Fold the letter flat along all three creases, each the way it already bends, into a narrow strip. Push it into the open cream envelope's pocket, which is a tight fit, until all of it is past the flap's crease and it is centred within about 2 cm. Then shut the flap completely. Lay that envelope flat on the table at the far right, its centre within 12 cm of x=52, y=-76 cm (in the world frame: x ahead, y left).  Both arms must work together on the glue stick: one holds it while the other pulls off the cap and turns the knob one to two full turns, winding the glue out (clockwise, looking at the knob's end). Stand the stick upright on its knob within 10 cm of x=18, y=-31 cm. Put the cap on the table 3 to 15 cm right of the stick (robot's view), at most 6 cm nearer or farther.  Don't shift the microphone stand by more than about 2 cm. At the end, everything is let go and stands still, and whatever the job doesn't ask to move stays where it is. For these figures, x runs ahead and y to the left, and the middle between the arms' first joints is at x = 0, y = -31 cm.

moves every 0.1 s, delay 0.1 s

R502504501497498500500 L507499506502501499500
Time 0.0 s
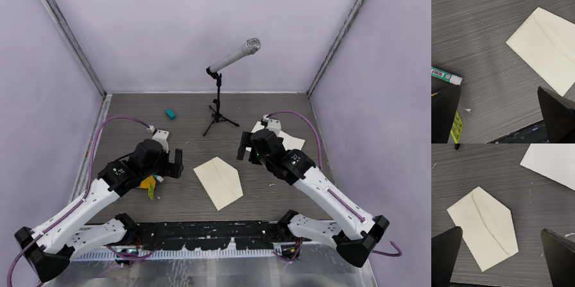C559 R538685352487565575598521498091 L465693342531568566595484472092

R504509502493495500500 L514498512504502498500
R515518509487495499500 L529501522506505497500
R525525516482495498500 L543503532508507497500
R536532524478497500500 L555508540508509497500
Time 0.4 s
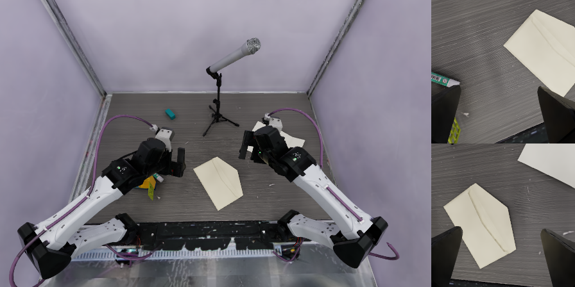C559 R542688354487571570598521497091 L468695345532568566594484470092

R541532529476498502500 L562511545509511498500
R542529534477499508500 L566509548510511497460
R540525536479499512500 L570502550512512495460
R539525537481499516500 L573495552514512493460
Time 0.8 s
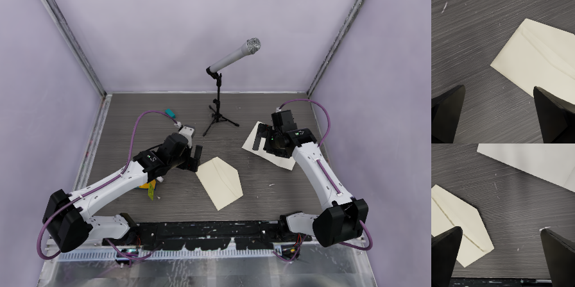C559 R558702364492587548597519483091 L482706355535570562592488462068

R539525536483500519500 L573494553514513493460
R540525537486502522500 L572496552513513493460
R541525537488503524500 L572498551513513494465
R539526536492505525500 L571500549512512495486
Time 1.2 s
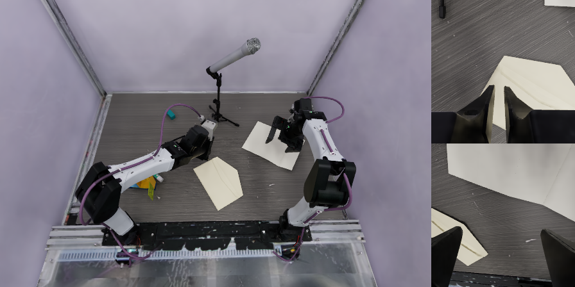C559 R574714376481594529591528469091 L501713369542567562587490452009

R537527536494506525500 L571501547512513495500
R527525528497506521500 L570502547512513496500
R519521522498505518500 L569504546511513496500
R507511512500503512500 L568505546511512497500
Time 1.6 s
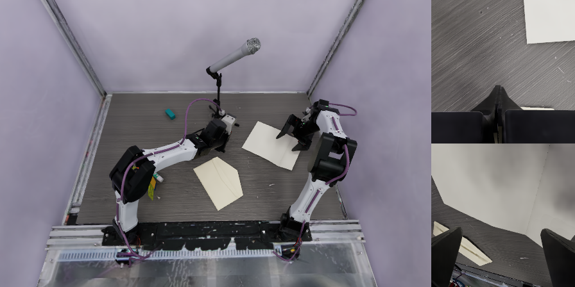C559 R587726386465591522579542456091 L519720383548563561582493443000

R501501509502501509500 L568506544510512497500
R498494506503499505500 L565508542510512497500
R499492506503499504500 L562510539510512497500
R500493506503499503500 L549512531509510498500
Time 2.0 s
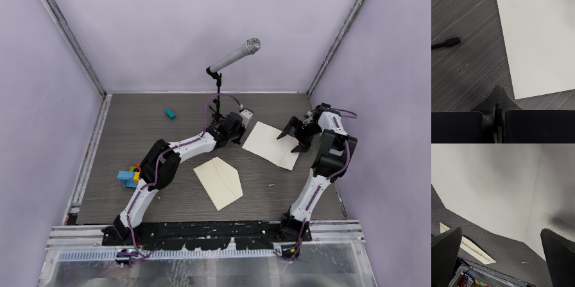C559 R588730387459589521575546453091 L539725398555557561576496435000

R500493506503499503500 L539513524508509498500
R500494505503500503500 L523510512505507499500
R501494505502500503500 L514505505504505499500
R501495504 L507498501503504499500
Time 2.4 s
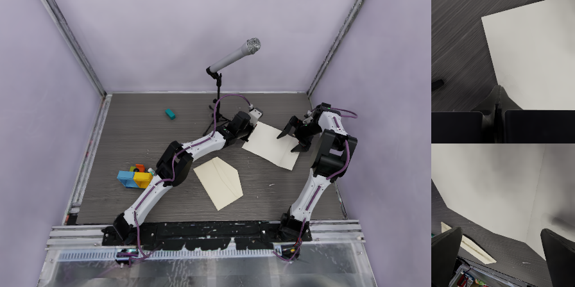C559 R588729388458588522575547454091 L549733405559554560571499430000

R501496503 L507492502503503499500
L506491502503502498500
R498500498 L506491502503502498500
R498501498 L506492502503502498500
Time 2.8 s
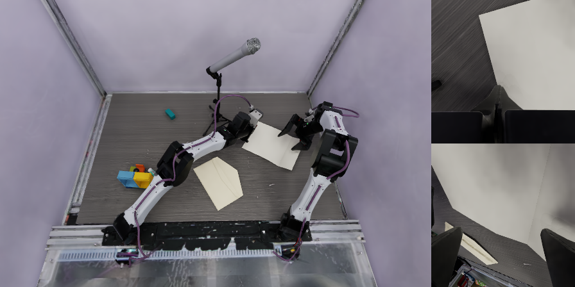C559 R588728390457587524574550455091 L549733405560554559570500429000

L506492502503502498500
L506492502502502498500
L506492502502501498500
L505493502
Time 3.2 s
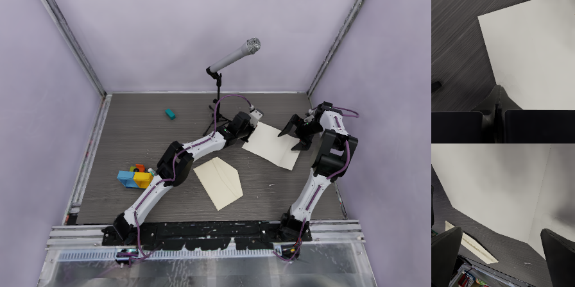C559 R588728389456587524574550455091 L549732405561554559570500428000

L503498501
L501502500
L500503500
hold
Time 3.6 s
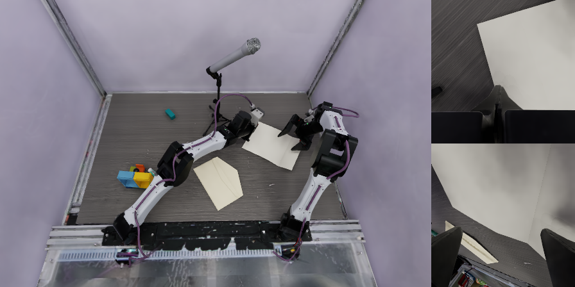C559 R588728389456587524574550455091 L550731406561552559569500428000

hold
hold
hold
hold
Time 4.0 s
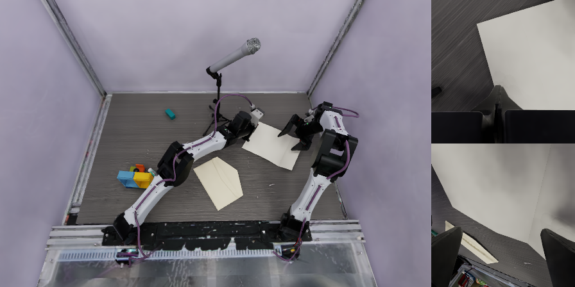C559 R588728389456587524574550455091 L551731406562552559569500428000

R501503500500499499500 L500501500
R501504500 L501502500
R501508501501498499500 L502503500
R502511501 L503505500
R502514500 L504508500501500499500
R502517500 L503510500
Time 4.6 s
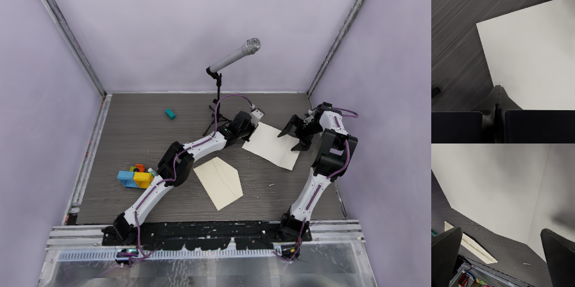C559 R588729389456587523574550455091 L551732406562552559569500428000

R501518499501498499500 L501515499500500500500
R500518500 L497523497498500502500
R500515500 L493533494495500505500
R500513500501498499500 L490540491494500507500
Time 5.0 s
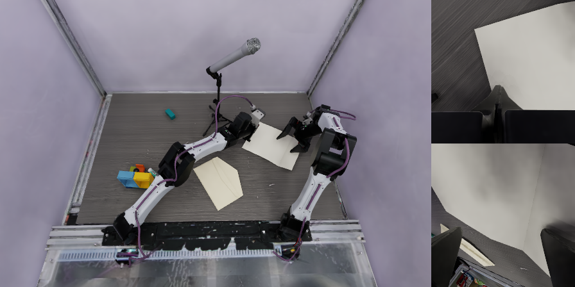C559 R588733389456587523574549455091 L552733406563550560569500428000

R501509499 L490537491494500507500
R501507499 L490532491494500507500
R501505499 L492523493495500505500
R501505499 L492522493495500505500
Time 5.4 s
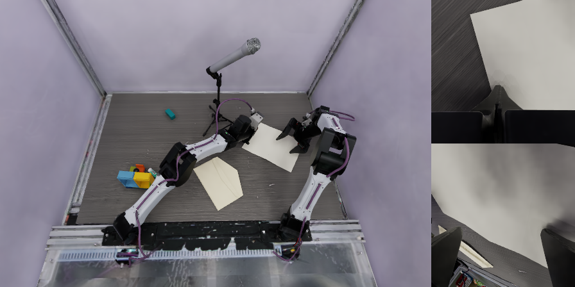C559 R588735389456587522574549455091 L551738406562553559569500428000

R501505499 L492522493495500505500
R501505499 L492522493496500505500
R500505499 L492522493496500505500
R500505499 L492522493495500505500
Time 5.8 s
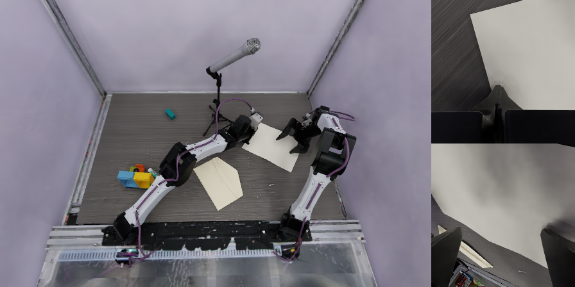C559 R588735389456587522575550455091 L551738406562553559569500428000

R500505499 L492522493495500505500
R501505499 L492521493495500505500
R501505499 L492521493495500505500
R499504500 L492521493495500505500
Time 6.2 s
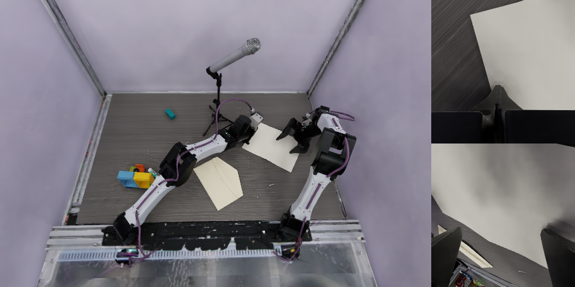C559 R588735389456587522575550456091 L551738406562552559569500428000

R497503502501499501500 L492521493495500505500
R494501504502500502500 L492521493495500505500
R491500507503500503500 L492521493495500505500
R486498510504500505500 L492521493495500506500
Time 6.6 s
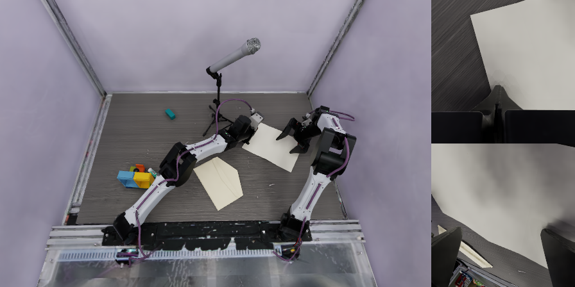C559 R588735389456587522575550456091 L552738406562552559569500428000

R482497513505500506500 L492521493495500506500
R477496516505500507500 L492521493495500506500
R473496518505500507500 L492521493495500506500
R470496519505501507500 L492521493495500506500
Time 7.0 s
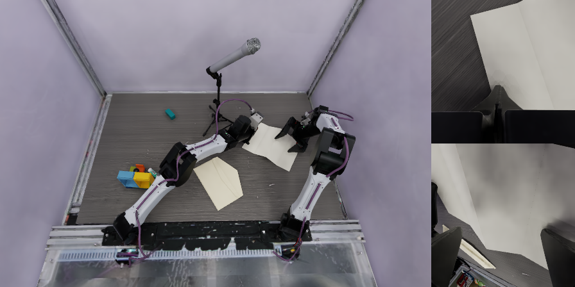C559 R586734391453585525573553457091 L552738406562552559569500428000

R470496519504501507500 L492520493495500506500
R470495518503502508500 L493519494496500505500
R469495519503502507500 L493518494496500505500
R466495519503501508500 L493519494495500505500
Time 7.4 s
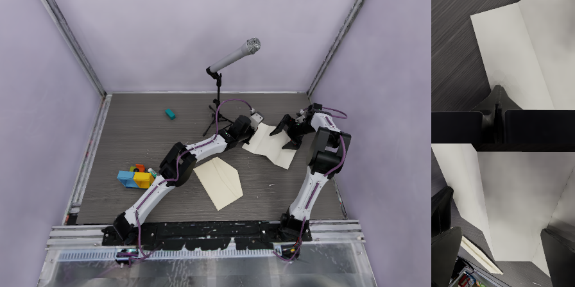C559 R580734395451582527571557459091 L552738406562552559569500428000

R463495520504499508500 L493519493495500505500
R464495518504498508500 L492519493495500505500
R466497517504497507500 L493519493495500505500
R471499513503497506500 L493520493495500505500
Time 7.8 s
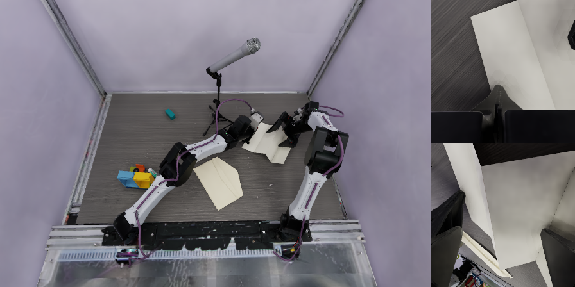C559 R576732398449581529569559457091 L552738406562551559569500428000

R475500511502497505500 L492520492495500505500
R479502508502497504500 L492521492495500505500
R482502507501498504500 L493521492495500505500
R484503506501498504500 L493521492495500506500
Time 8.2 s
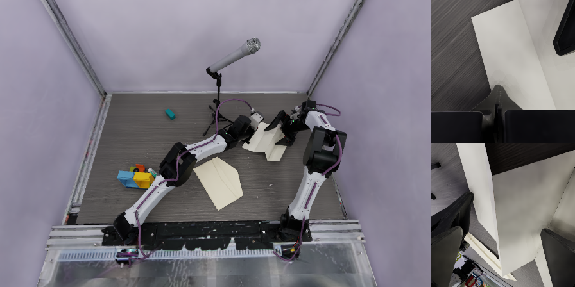C559 R573731399447579530568561459091 L552737406562551560569500428000

R485503505500498504500 L492521492494500506500
R487503505500499503500 L492521492494500506500
R488502504500499503500 L493521492494500506500
R491498503 L492521492494500506500
